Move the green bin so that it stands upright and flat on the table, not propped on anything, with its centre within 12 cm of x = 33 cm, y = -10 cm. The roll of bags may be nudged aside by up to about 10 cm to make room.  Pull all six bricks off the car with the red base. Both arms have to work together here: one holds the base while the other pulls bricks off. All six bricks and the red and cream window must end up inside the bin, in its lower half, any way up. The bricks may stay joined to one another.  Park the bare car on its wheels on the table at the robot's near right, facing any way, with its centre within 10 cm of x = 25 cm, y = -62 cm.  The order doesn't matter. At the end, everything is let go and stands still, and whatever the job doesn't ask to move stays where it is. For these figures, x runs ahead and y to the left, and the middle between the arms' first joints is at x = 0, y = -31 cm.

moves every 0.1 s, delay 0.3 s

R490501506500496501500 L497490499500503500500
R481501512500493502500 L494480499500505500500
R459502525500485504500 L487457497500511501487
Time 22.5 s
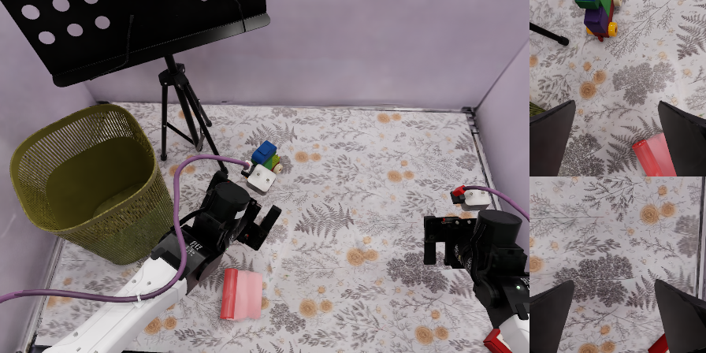C561 R598684316513571569599484497087 L490679331530564570585516449087

R439500538502479506500 L482432498501516500487
R423493551505474508500 L480413498503520499482
R418485559509474510500 L479411493504522499490
R415481562511475512500 L477424486501522499485
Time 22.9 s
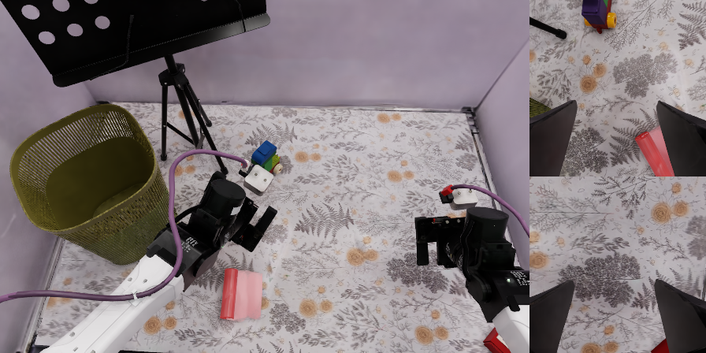C561 R593688318508575565599485505087 L488677330531568566583515446080

R414481561511475513500 L475436482498521500491
R412481560512476513500 L470445484497518498491
R410481559512476513500 L468452486495516497500
R409481557513476513500 L462462486493513495500
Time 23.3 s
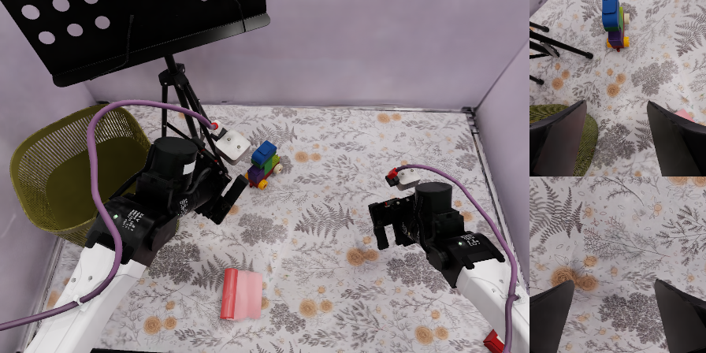C561 R570691331486576563595493530087 L479650332542563565575516436061

R409481556513477514500 L459466486493510494500
R410481554514477514500 L459477484493507493500
R410480553515477514500 L461486483493505492500
R418479547515479513500 L474495483494504493500
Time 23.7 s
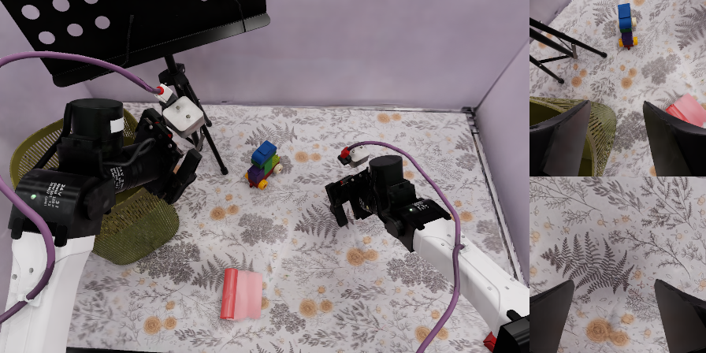C561 R545693346465571560586500550087 L465633333548562562572513431055

R426478540515481513500 L484498486495504494500
R444478529513486511500 L498497489497506495500
R457477522511489509500 L505494492500506496500
R472477515510492507500 L507493494502506497500
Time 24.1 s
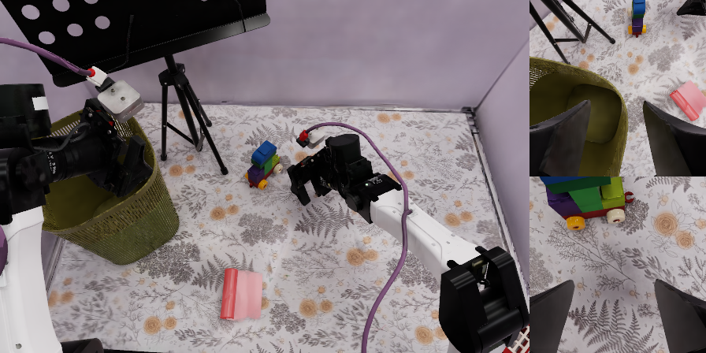C561 R522695361447563557575505566087 L449629332549564559575504434055

R480476511509494505500 L506493495502505498500
R485478507507495504500 L505493495502504498500
R486480506507496504500 L505493495502504499500
R487480506506496504500 L504493497502503499500
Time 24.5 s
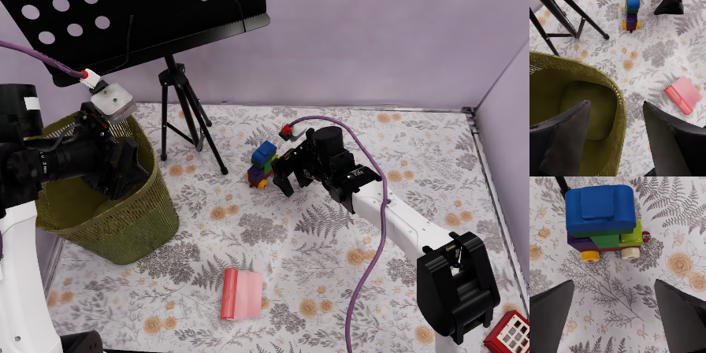C561 R512694366439557555570505572087 L448630330552564556573500432055

R488483505506496503500 L503494498
R489484505505497503500 L502497500
R492489503504498502500
R495496501 L500502502
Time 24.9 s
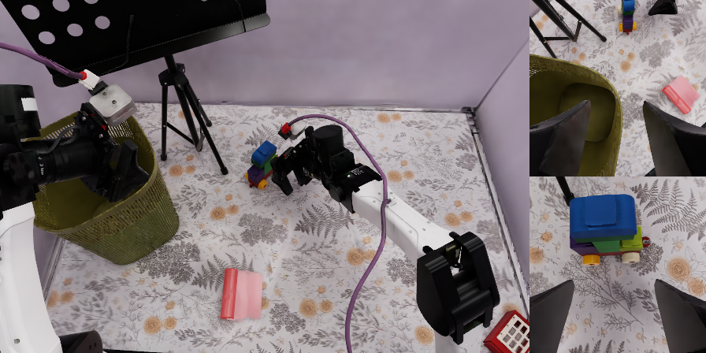C561 R511692367437555555569505573087 L449628329554563556571501430055

L499502501
R501502500
R502502500
R502502500
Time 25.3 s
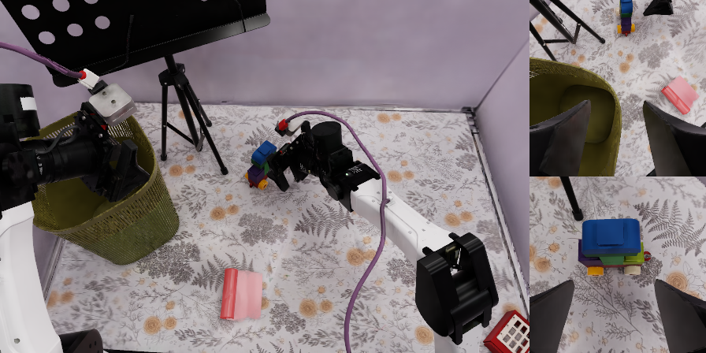C561 R508689368435551556566503575087 L450628329555562555571500429055

hold
hold
R502501500
R501501500
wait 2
R495502504500500500500 L498508498
R490503508500499500500 L497517497501501500500
R482504513500498500500 L496530495
R477506515 L495534495505503501500
R476509512498497499500 L498532499507504501500
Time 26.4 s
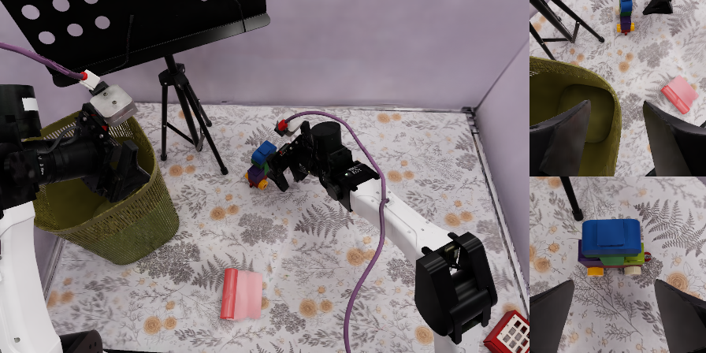C561 R508689368435551556566503575087 L449630329555564554571498429055

R478512509498498499500 L499528505508504501500
R484513506497499498500 L500520510508503500500
R488512504497500498500 L501514510508502500500
R493507502497500499500 L500504509507501500500
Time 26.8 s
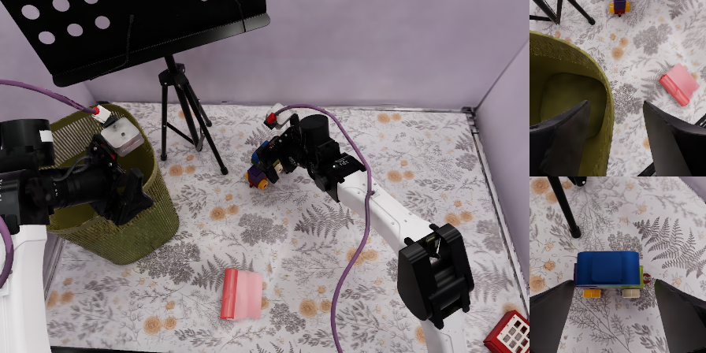C561 R502690374433549556565502576087 L448643324555566551571495430055

R497503500 L501496507507501500500
R500501498 L502492505506501500500
R500500498 L502494503504501500500
R500500498499501499460 L502495501503501499460
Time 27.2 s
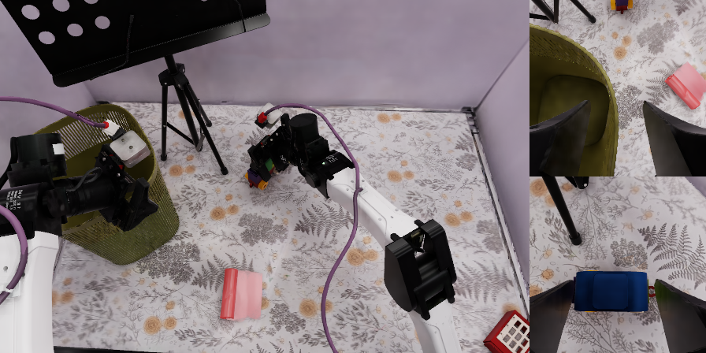C561 R497694376432550554564503577087 L448651326556565552570498428055

R500500498499501499460 L502496500502501499460
R500500499499501499460 L502497500502501499460
R500500499499500500460 L502498500501501500484
R500500499499500500460 L501500500500501500490
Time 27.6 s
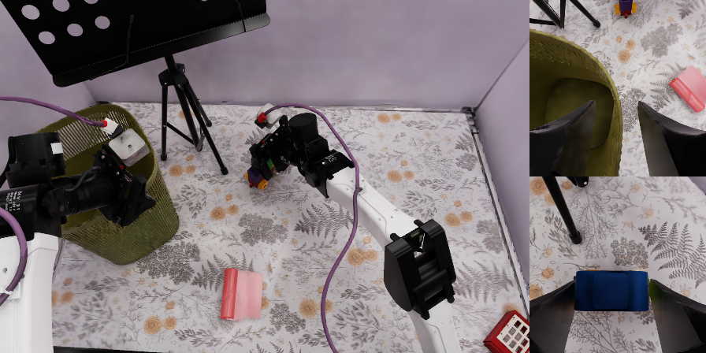C561 R498694376433551554564503577069 L447650327556563554570500428030

R500500500500500500460 L501501500499500499495
L501501500499500499495
L501501499499500499495
hold
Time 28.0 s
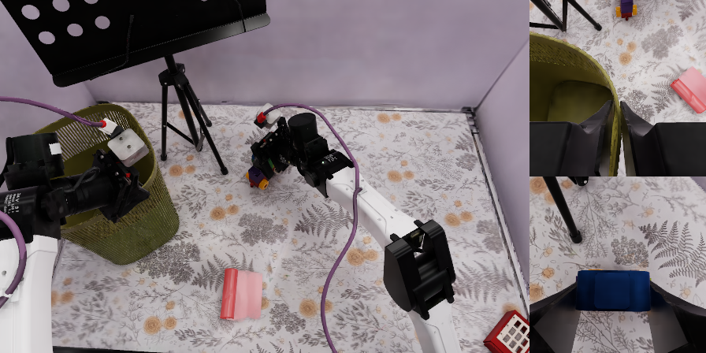C561 R498694376433551554564503577063 L448649327556562555569501428006

hold
R499493500 L501492500
R499486500 L501483500
R499482500 L501477500
R499478501 L501473499
R499482501 L501480499
R499487501 L500484500
R499490502 L499488502503500502496
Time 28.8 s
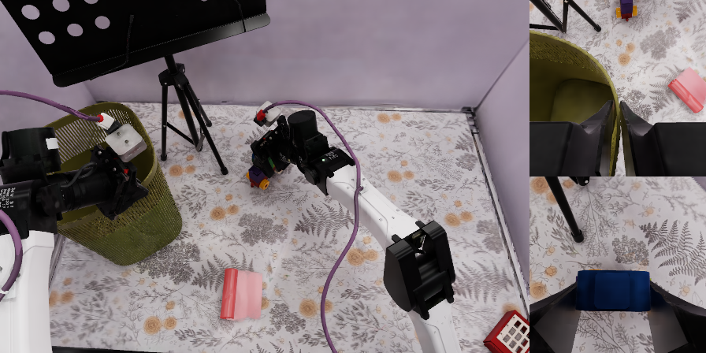C561 R498692376434553553564504577063 L448646327556563554569499428006

R499489502 L497489504504500502496
R498488503503500502490 L497489504504500502496
R498488503503500502490 L497490505505500502496
R498488503503500502490 L498491506505500502496
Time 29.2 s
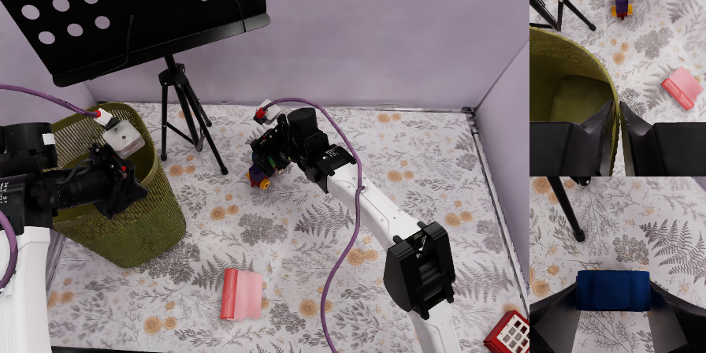C561 R498691375434554552564504577063 L448644325558563552569496428006

R498489503503500502490 L498493505505500502496
R498491503503500502490 L498495505504500502496
R499492502 L498497504503500502496
R499492502 L498497504503500502496
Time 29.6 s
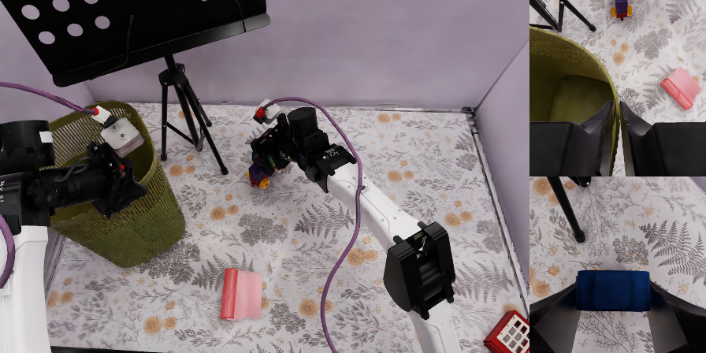C561 R498690375434554553564504577063 L448643325557563552569497428006

R499493501 L497497504503500502496
R500495500 L497498503503500502496
R500496500 L498499502
R501497499
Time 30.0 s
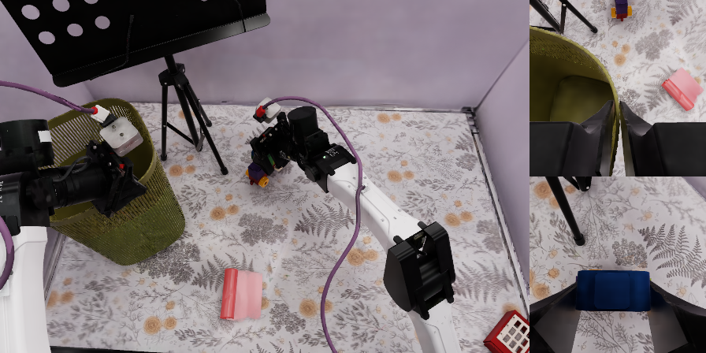C561 R497689376433552553564503577063 L448642326557563553569498428006

R501498499
R501498498
R501498498
R501499498
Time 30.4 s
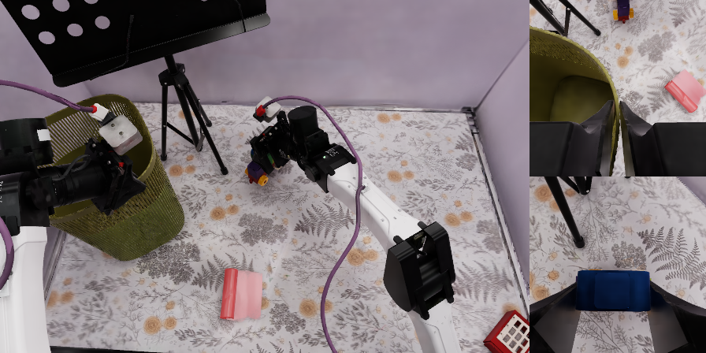C561 R497689376433551554564503577063 L448641327557562554569500428006

R501499498
R501499499
R500498499
hold
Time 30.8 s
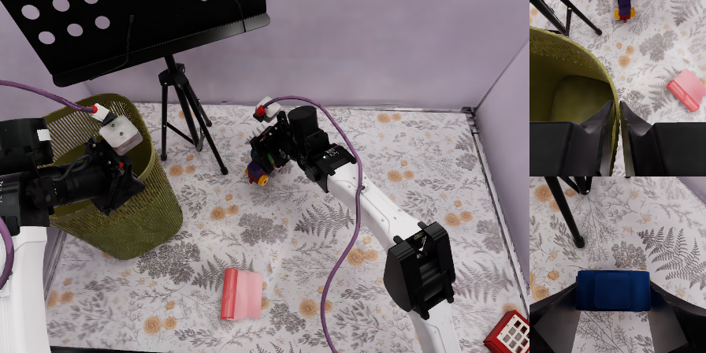C561 R497689376433551554564503577063 L448642327556562554569501427006

hold
hold
hold
hold
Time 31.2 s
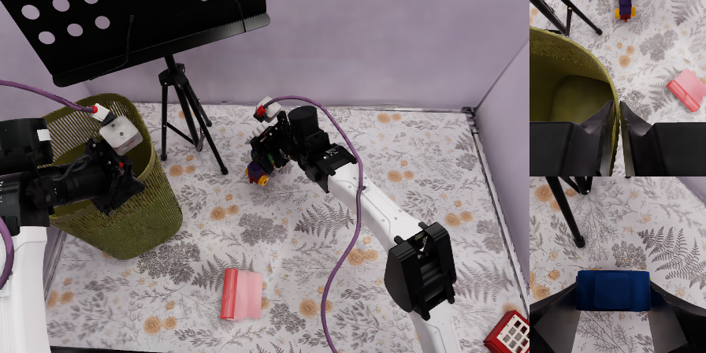C561 R497688376433551554564503577063 L448642327556562554569501427006

hold
R508500493499501500490
R517500487499503500490
R530499477500505500490 L509501497
R538494476502507501490 L517501496
R544490475504508501490 L529502493
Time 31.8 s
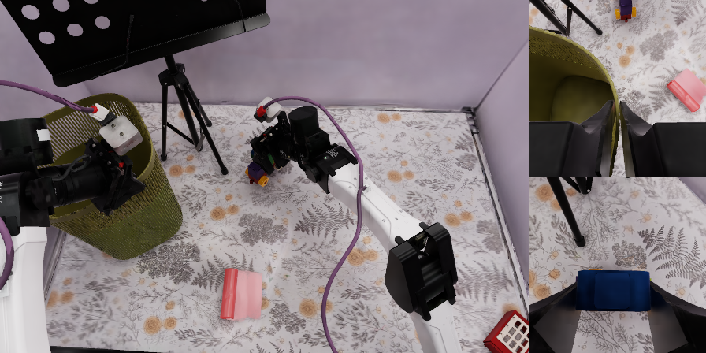C561 R498689375433552553564504576063 L448641327556562554569501427006

R549489477505510502490 L540500492
R556493476505511502490 L543500493498497498496
R561498473504512501490 L542500495498496498496
R563501470503513501490 L540501497498494498496
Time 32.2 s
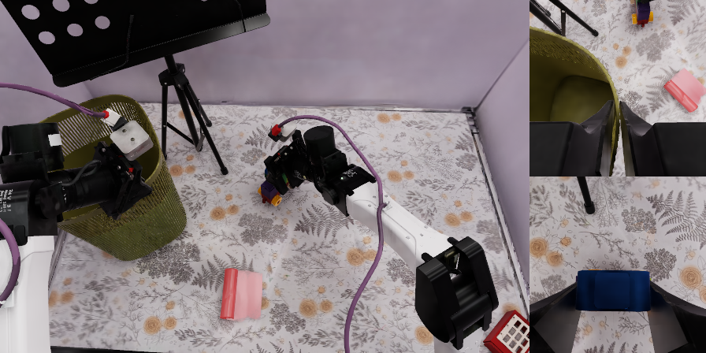C561 R508689361436554554567505574063 L453642325557563553567503426006

R563501469503513500490 L539502499499493498496
R563502467502513500490 L538502499499493498496
R563503466502512500490 L537500500499492499496
R564506465501512500490 L528499503500492499496
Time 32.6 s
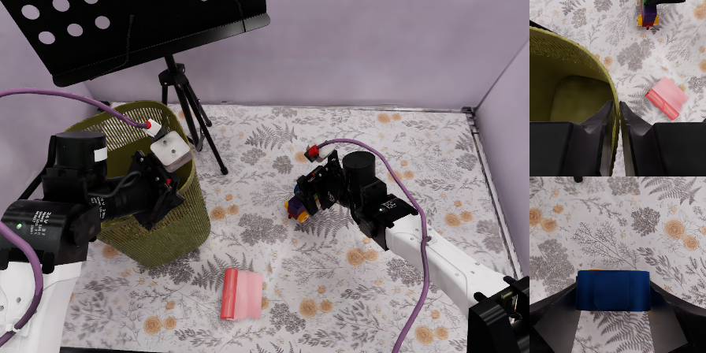C561 R524687350440553561573504568063 L466641320559563551564502424006

R564509463500512500490 L521500505500492499496
R563511462499511499490 L509501508500492499496
R561513460498510499490 L502502509500492500496
R560516457496509499490 L499507508499493500496
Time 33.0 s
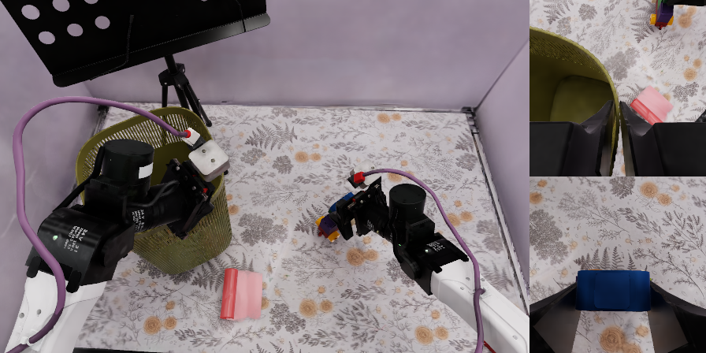C561 R546684335449550570582503558063 L480642317559563550564501423006

R560520453493508498490 L499513507499495500496
R552530456491506498490 L501519506499496499496
R544538459490503498490 L501521505500497499496
R524545471489499498490 L502517506501497499496
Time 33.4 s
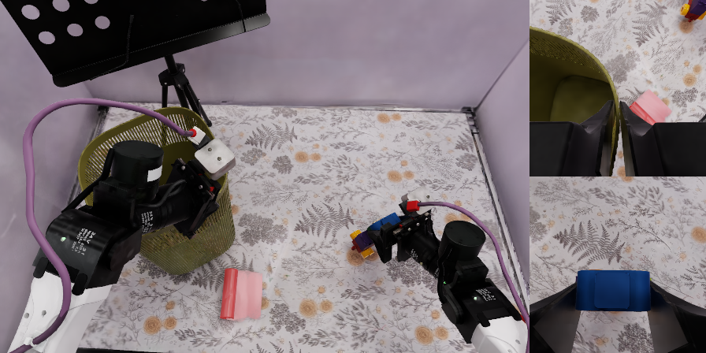C561 R566681322459544580589501545063 L481642317557563553567501426006

R510547481488497499490 L502513507502497499496
R499536491490495500490 L502511507500497499496
R497525496492495500490 L502510506498497499496
R498517499494497500490 L503509505497498499496
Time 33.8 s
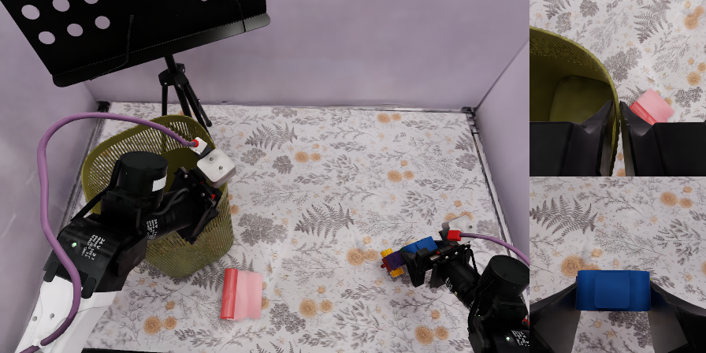C561 R581685312467544584593500536063 L481647317557563553567502426006

R499514499495497500490 L503509504497498499496
R499513500495498500490 L503509504497498499496
R500513500495498500490 L503509504497498499496
R499512500496498499490 L502508502496498499496
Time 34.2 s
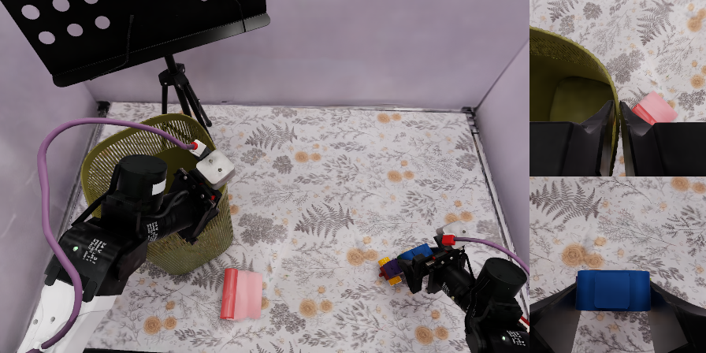C561 R580690310465547581592502539063 L481648318556562555568503427006

R500508500 L502508501496498500496
R500503500 L502508500496499500496
L502508500496499500496
L501507499496499500496
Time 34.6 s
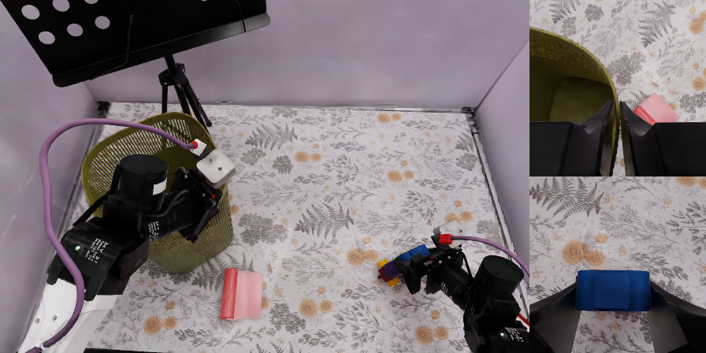C561 R580692310464549579592503540063 L481648319556561556568504427006

L501507499496499500496
L500506498496500500496
L499506497496500500496
L499505497497500500496
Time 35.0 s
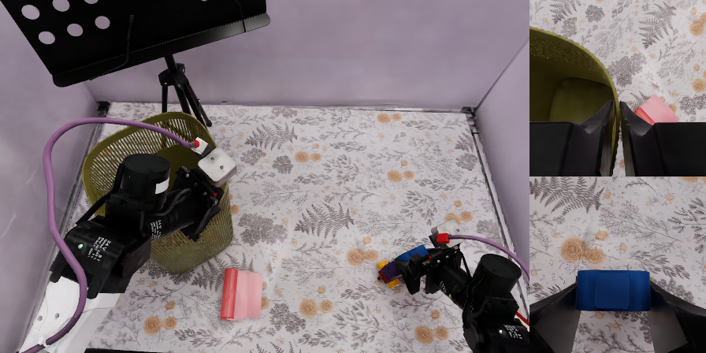C561 R580693310464551578591503541063 L482648320556561556569504428006

L498504496497500500496
L499504496
L499504496
L500504495
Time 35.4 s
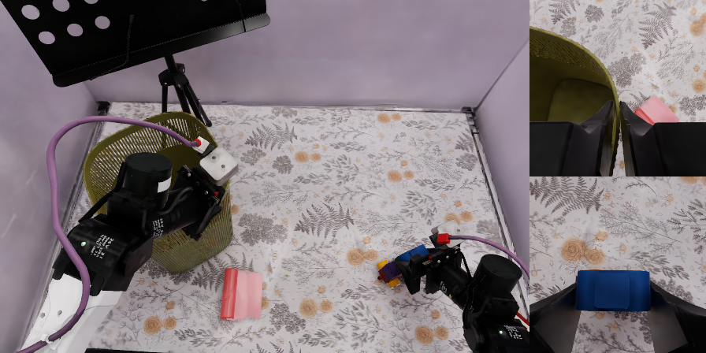C561 R580693310464551578591503541063 L482649320556561556569503428006

L500504495
L499504496
L499503496
L500503496
L500503496
L500503497
L499503497
L499503497
L500503497
L500503497
L500503497
L500503497
L500502497
L500502497
L500502498
L500502498
L499502498
L499501498
L499502499
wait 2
L500501499499500501535
L500501499499500501535
L499500501501500501529
L501487513509499500500
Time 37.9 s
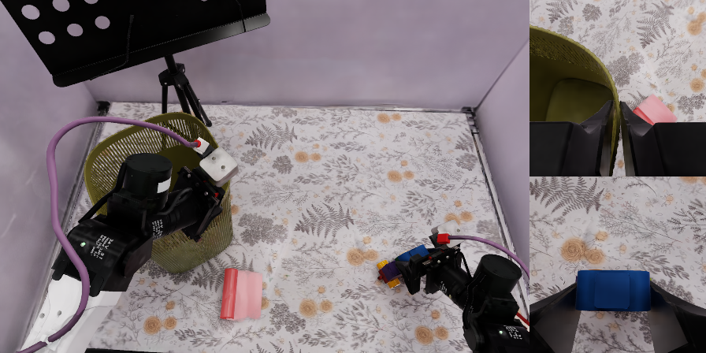C561 R580693310464551578591503541063 L482649319557562555569501427008

L502481518512500499500
L503481518512500499500
L502481517512500499500
L502475516511500499500
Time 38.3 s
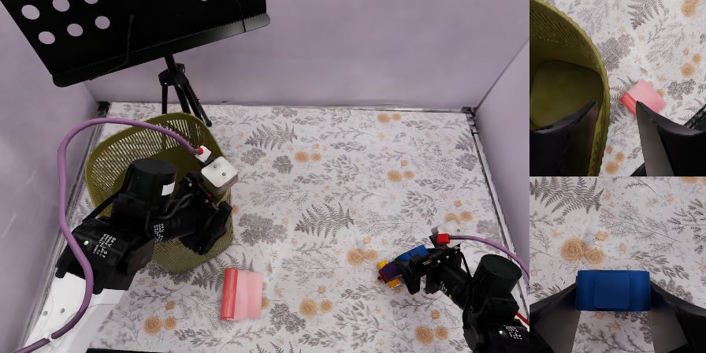C561 R580693310464551578591503541063 L481655314555569547569494428040

L501469513510500499500
L501454510508500500509
L500446506505500500509
L498447501502500501511
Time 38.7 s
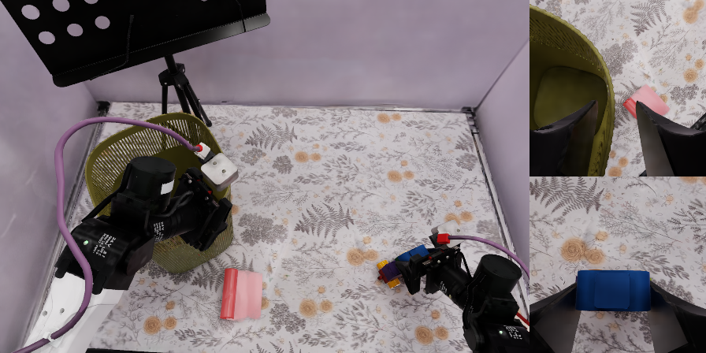C561 R580693310464551578591503541063 L482652317556566551569497428040

L497457496498500502505
L495475492495500503505
L495487491494500504500
L495500491494500504500
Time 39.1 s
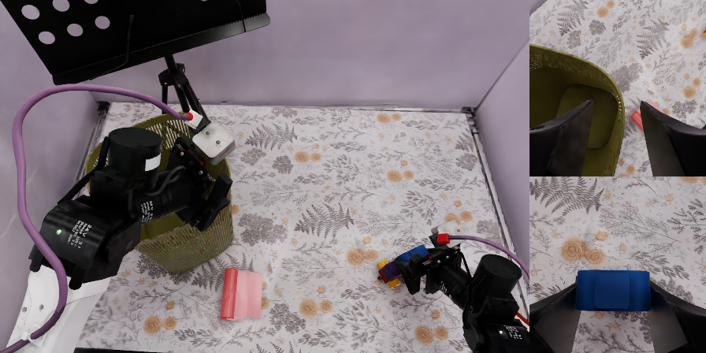C561 R580693310464551578591503541063 L483635321557559557569502428049

L496504492496500503500
L496504494497500502500
L497502495
L497502496
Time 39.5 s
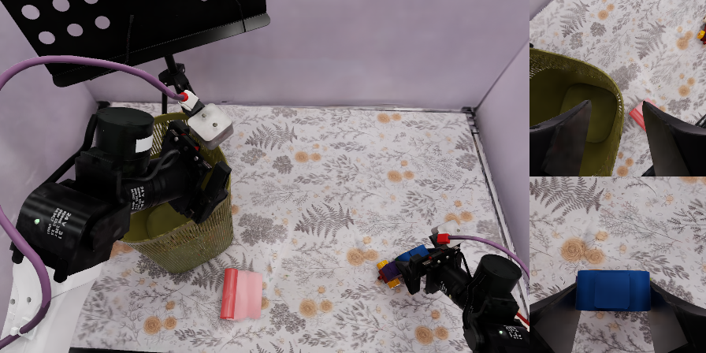C561 R580693310464551578591503541063 L483627320557561556569501428054

L498501497
L498500497
L499499498
L499499499
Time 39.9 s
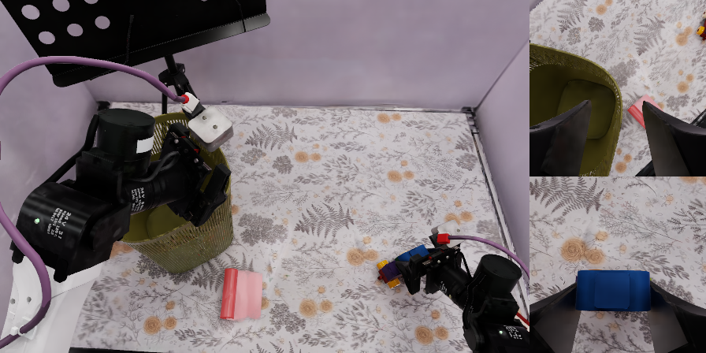C561 R580693310464551578591503541063 L482628320556562554569500428054

L499498500
L499497500
L500497500
L500497500
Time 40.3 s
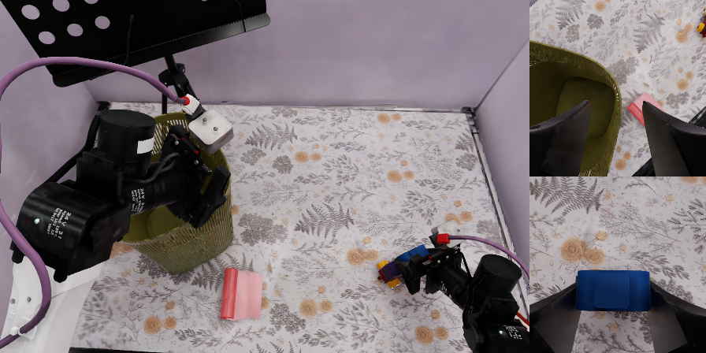C561 R580693310464551578591503541063 L482629319556563554569500428054

hold
hold
hold
hold
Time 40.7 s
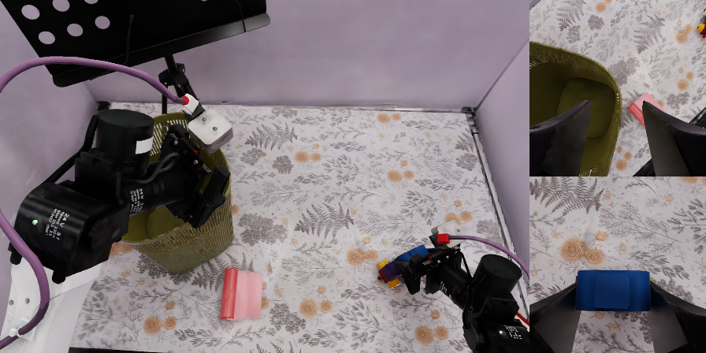C561 R580693310464551578591503541063 L482628319556563554569501428054

R500500500500500500525 L511501498503504501500
R500500500500500500525 L522503497506507501500
R504496492500500500523 L542508495510513501500
R508491484 L557512493513517501500
R514485474497503503500 L564519494512517500505
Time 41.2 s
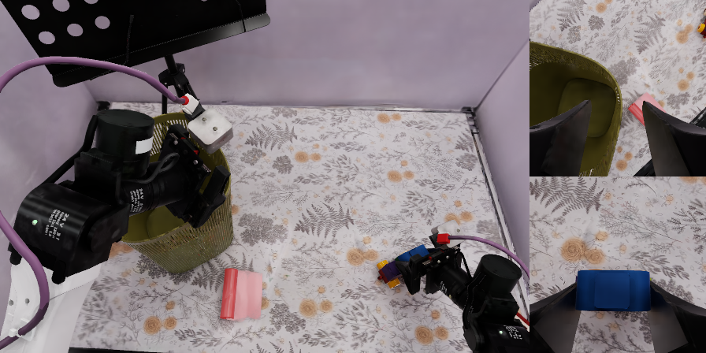C561 R580693310464551578591503541074 L483628319556563554568501427054

R516484468494504506500 L566522496511515499505
R515487473487510513500 L564531497507511498505
R513487481483514519500 L564537496504508498500
R510491489478518525500 L566545496500505498500
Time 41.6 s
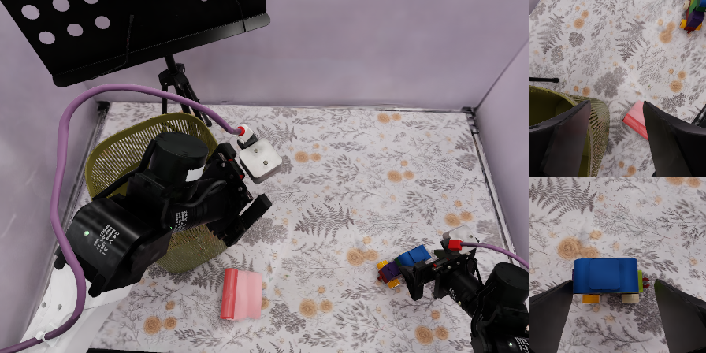C561 R584689307467548581593502536087 L499634314564561547554508416057

R510495493476521529500 L568553496496503498500
R509496498475523530500 L570562496494501498505
R508496500475523531500 L570567494492500498505
R508496504475524530500 L569567493493499498505
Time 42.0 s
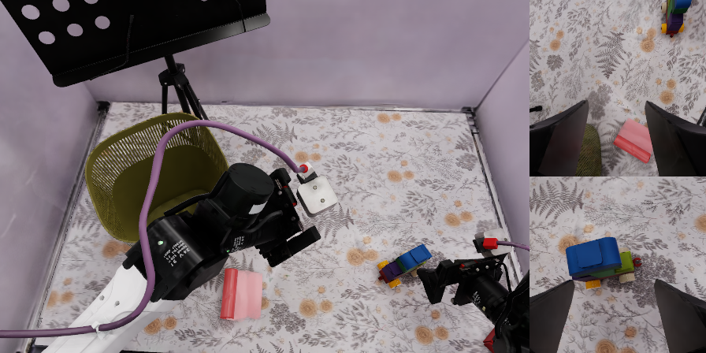C561 R591684303474553581596517520087 L518645309569561539542511410060

R510496506474525529500 L570564492493498497500
R509499508473526528500 L569564494494497496500
R509502509472527526500 L569565495494496496500
R509504510470527524500 L561558499495496496500
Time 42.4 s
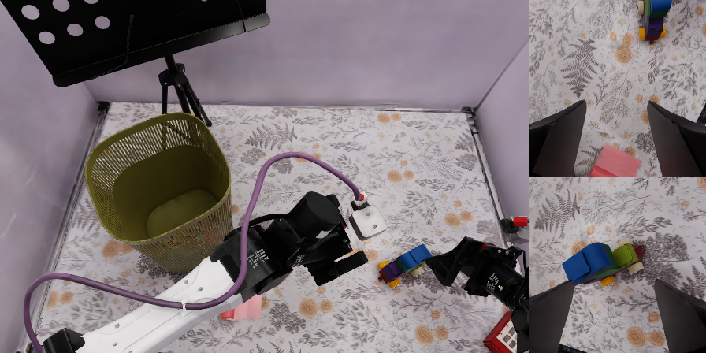C561 R595683306475564573589544492087 L538666305568566531537506407065

R509508510468527522500 L555549503496496496500
R508514510466526519500 L544527506498496494505
R506519509463524517500 L537508508500496492505
R503524507461522513500 L524496505501497492500
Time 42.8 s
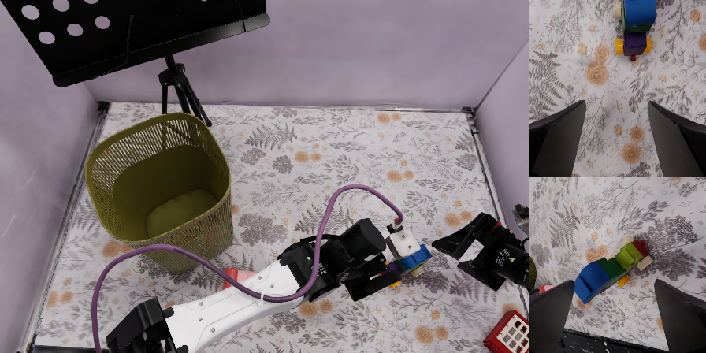C561 R599685311474575561572557460087 L556689302566571526536500407065

R499528506459519510500 L517493503501497493500
R496531502457515506500 L511496500500498495500
R495532500456513503500 L509498499500498496500
R495529496459510501500 L509498499500498497500
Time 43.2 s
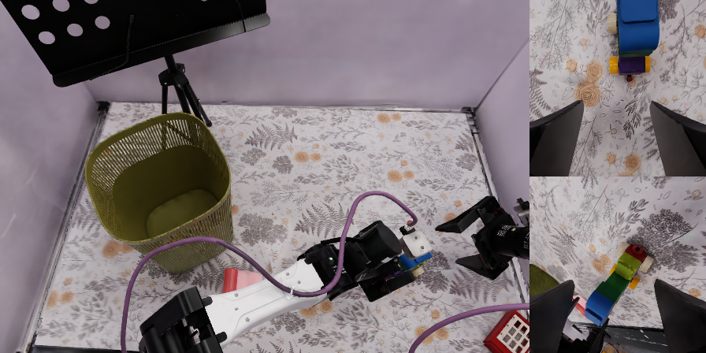C561 R604690317473586543553551432087 L563695304566570526538499407070

R495525492462508499500 L508499499500498497500
R495515487469506499500 L507499498
R496508485475505498500 L505501499
R496500483482504499500 L502502500
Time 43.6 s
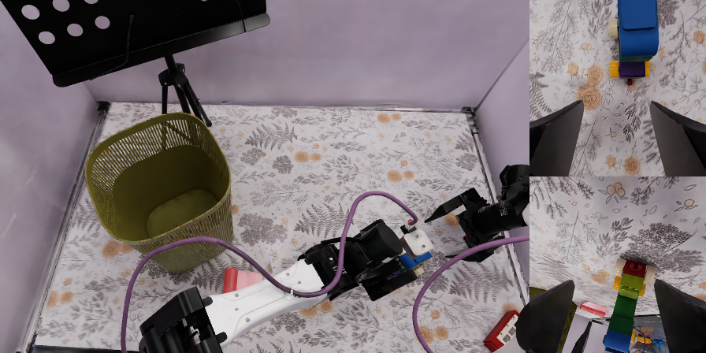C561 R604703325473596511542522412087 L565694305568568528539499408070

R495496483486503500500 L500502501
R495495485489502500500
R495495487491501500500
R495496488491500501500
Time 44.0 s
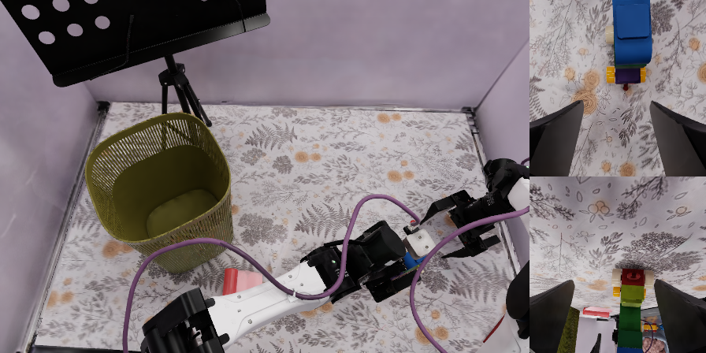C561 R604708325475597495539506408087 L567694304569567528540498408070

R495496488492500501500
R495497489493500501500
R496498489494500501500
R497498491495500501500
